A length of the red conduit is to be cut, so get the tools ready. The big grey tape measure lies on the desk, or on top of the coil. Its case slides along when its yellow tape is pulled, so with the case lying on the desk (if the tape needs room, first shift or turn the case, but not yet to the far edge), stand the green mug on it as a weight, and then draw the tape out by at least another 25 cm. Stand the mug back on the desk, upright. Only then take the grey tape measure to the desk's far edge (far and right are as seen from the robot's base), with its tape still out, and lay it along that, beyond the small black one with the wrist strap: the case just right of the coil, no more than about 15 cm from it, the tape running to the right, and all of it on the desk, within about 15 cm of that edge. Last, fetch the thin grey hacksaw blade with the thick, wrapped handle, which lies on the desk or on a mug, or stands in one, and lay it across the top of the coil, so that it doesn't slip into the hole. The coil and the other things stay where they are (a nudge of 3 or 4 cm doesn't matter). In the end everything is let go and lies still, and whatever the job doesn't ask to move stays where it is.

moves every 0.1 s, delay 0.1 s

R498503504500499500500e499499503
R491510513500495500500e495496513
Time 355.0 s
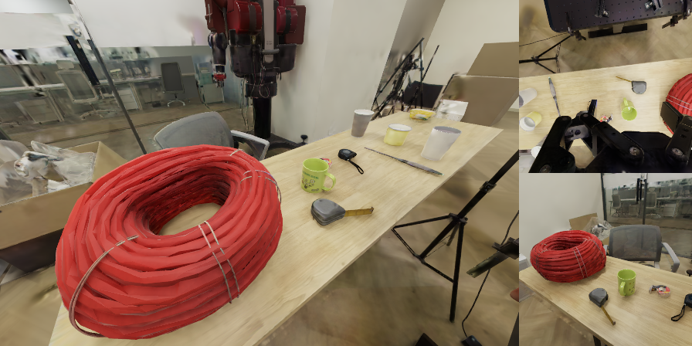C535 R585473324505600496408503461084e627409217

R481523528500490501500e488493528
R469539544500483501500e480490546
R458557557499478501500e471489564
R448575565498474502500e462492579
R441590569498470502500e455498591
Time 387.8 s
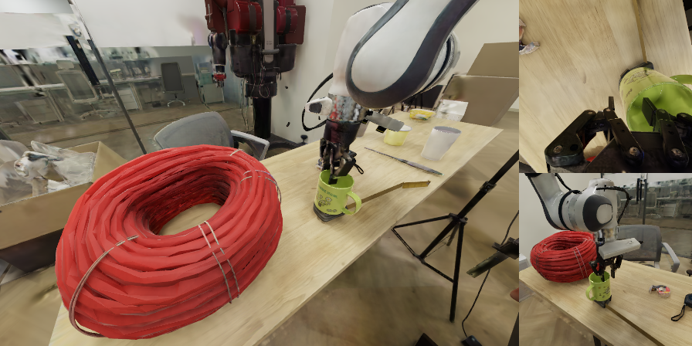C535 R545576348499600499510499401032e592426284

R500498504501499499490
R500497503501499499469
R501497502501499498478
R502498501501499498479
R502498501501499498489
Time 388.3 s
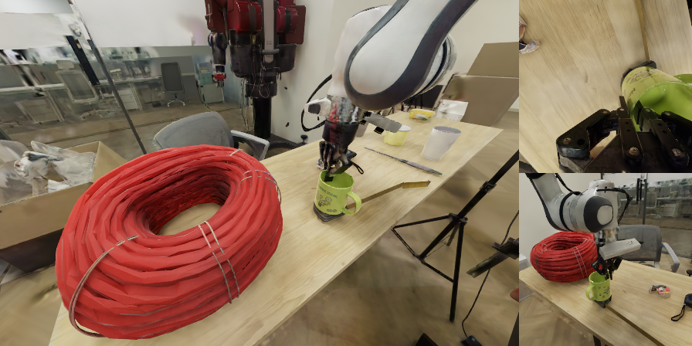C535 R545576349499600499510499401009e592426284

R502499500500499498494
R502499500500499499494
R502499500500499499494
R502499500
R502499500
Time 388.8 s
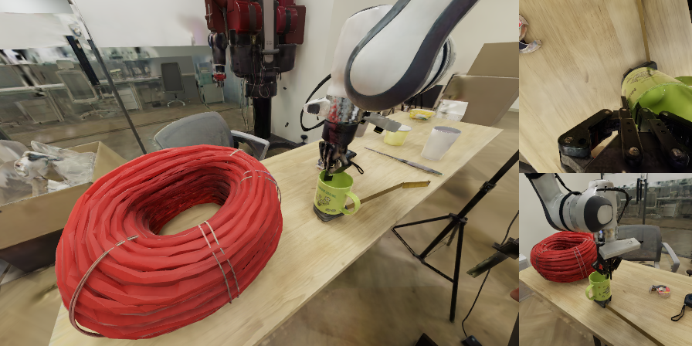C535 R545576349500600500511500401006e592426284

R502499500
R502499500
R502492500
R502485499
R501480499
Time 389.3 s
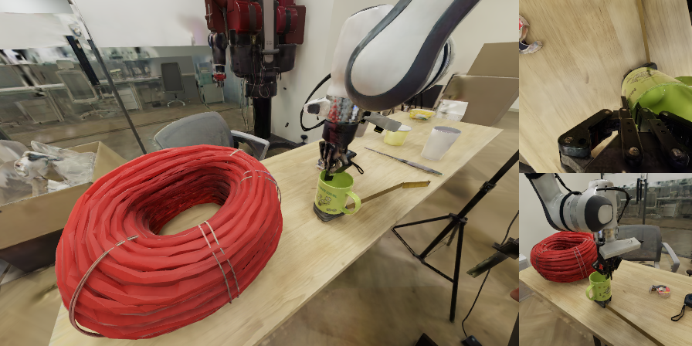C535 R546576349500600500511500401006e592426284

R499475499
R497478499
R497483498
R497489497
R497493496
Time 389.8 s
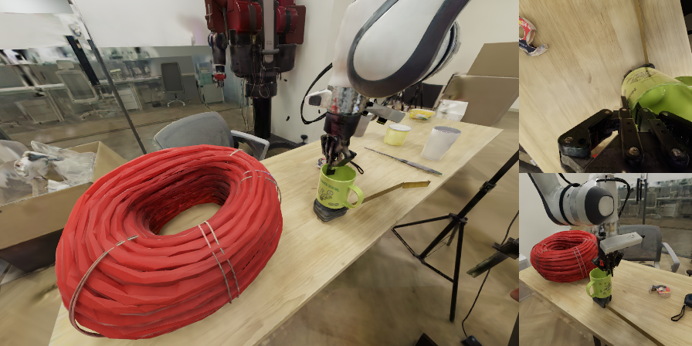C535 R546571350501600500511500401006e593424282

R498494496
R498494496
R499495497
R500496497
R500498497
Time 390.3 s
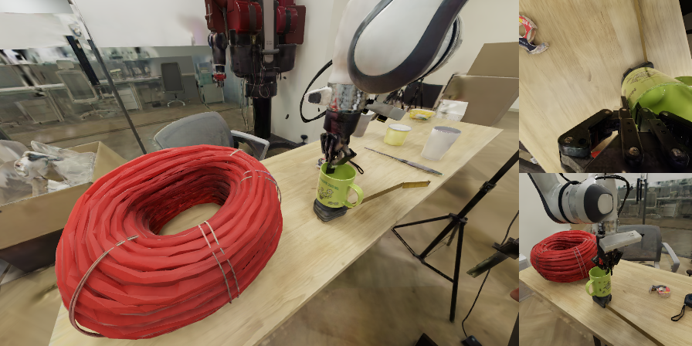C535 R545570349501600500511500401006e594424281

R500500498
hold
hold
hold
hold
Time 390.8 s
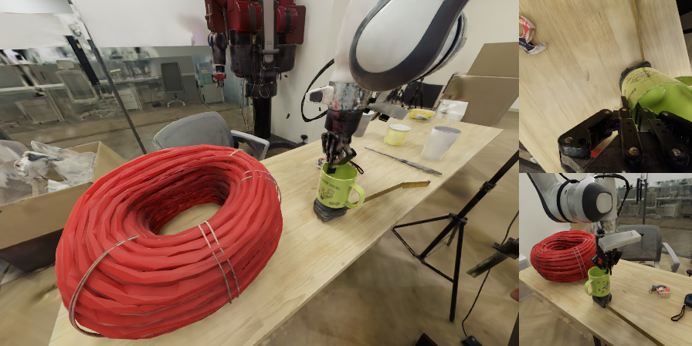C535 R545569348500600499511499401006e594423280

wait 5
R493498491
R487496481
R479493469
R475490460
R474487458
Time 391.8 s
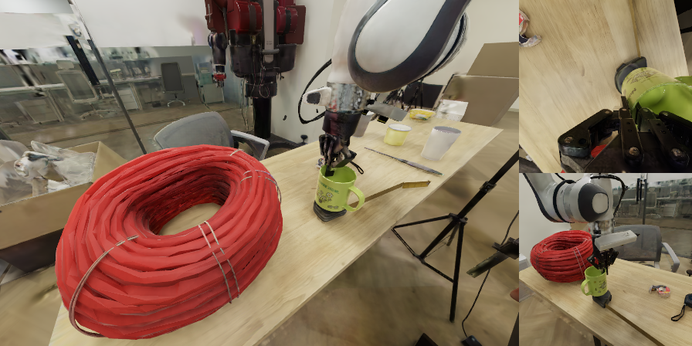C535 R541569343500600498513498401006e593422278

R474492456502503500494
R476498457502503500494
R478503460502503500494
R484517470502503500494
R489526480502503500494
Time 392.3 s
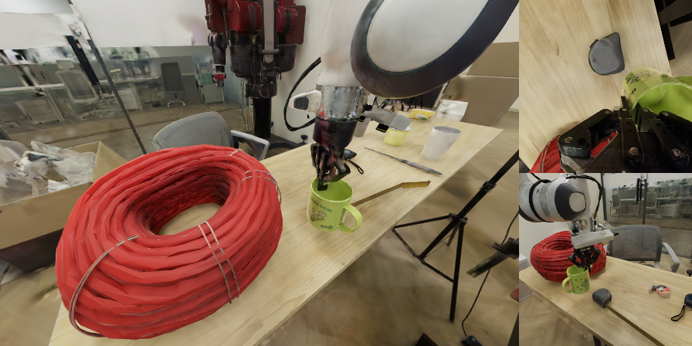C535 R532569327500600498513498401006e590420274

R494532489502503500494
R496532496502503500494
R497530500503502499494
R497526503503502499494
R496522504503502499494
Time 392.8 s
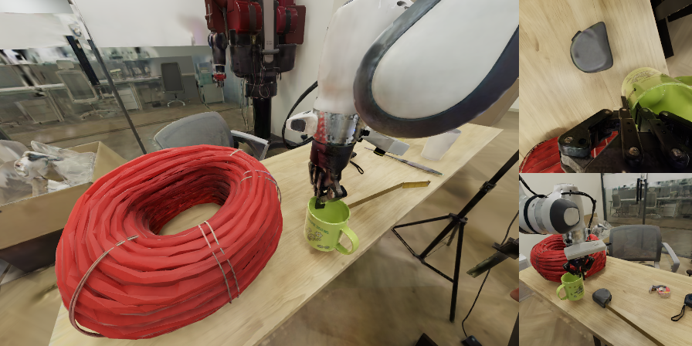C535 R531578323500600498512498401006e586423276

R495519505503502500494
R495514506
R495513507
R496513506
R495514506
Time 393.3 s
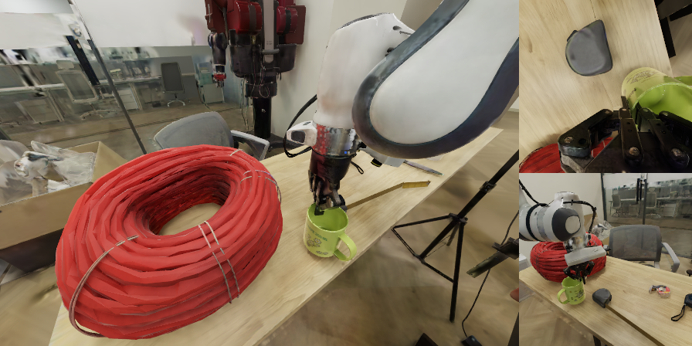C535 R532582322500600498512498401006e584426278

R495514505
R495512505
R495509505
R495507506
R495505506
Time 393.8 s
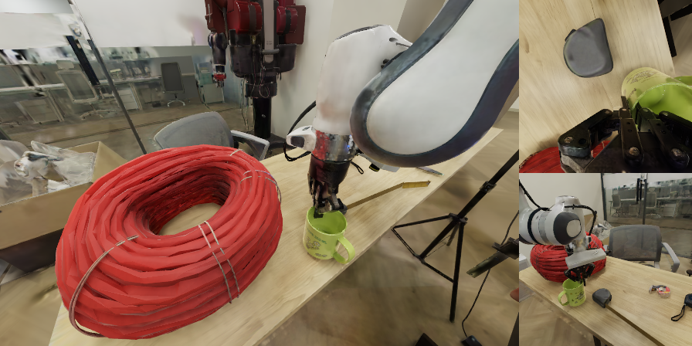C535 R531584323500600498512498401006e583427279

R496505504502501499530
R497504502501501499530
R499503501500500500529
R501502500500500500520
R503503499499500500511
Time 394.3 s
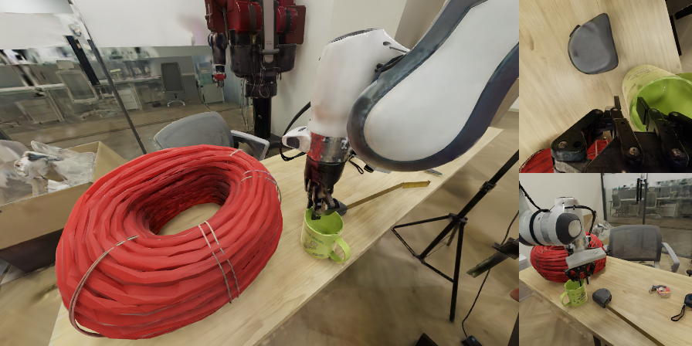C535 R530585324500600500511500401030e582428280

R503503499
R502502499
hold
hold
hold
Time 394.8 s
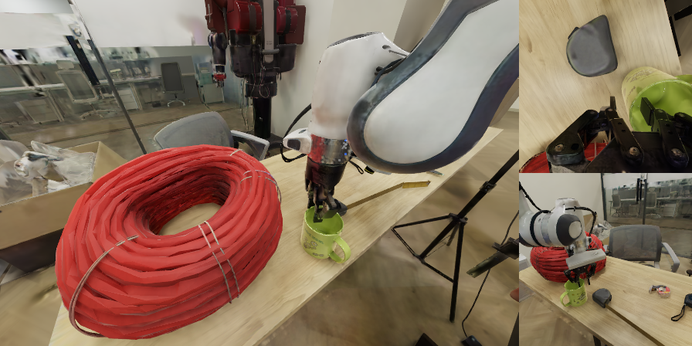C535 R531586324500600500510500401037e582429280

hold
R498499499
R498499498
R498499499
hold
